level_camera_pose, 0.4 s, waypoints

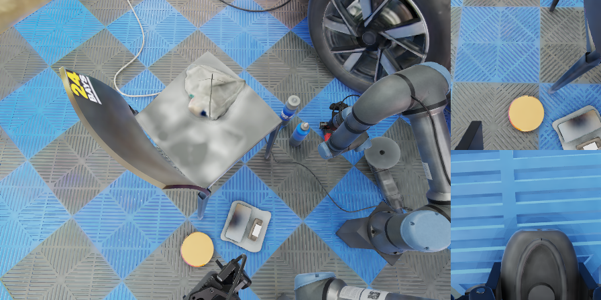R 545 1366 551, 2 98 19, 100 0 -8, 52. L -45 627 -86, -36 87 33, 70 2 72, 88. Camera 1383, 0 95 30, 100 0 0
R636841388502598519600500492052 L489657229464587533570502572088

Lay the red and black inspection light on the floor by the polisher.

R636842388502598519600500492070
